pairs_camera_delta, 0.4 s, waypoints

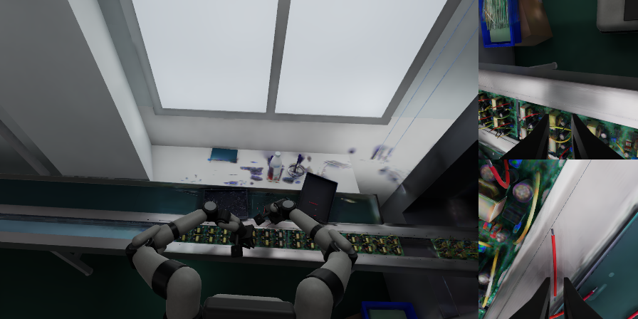R 171 307 1255, -1 65 76, -44 -69 58, 10. L 50 368 1066, 48 76 44, -86 29 42, 17. Camera 1161, 1 -65 -76

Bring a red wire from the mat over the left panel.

R: position x=-6 y=+6 z=-1 rotation rx=-0.2 ry=+0.4 rz=+0.1 grip=+1 | L: position x=+0 y=+0 z=+0 grip=+1
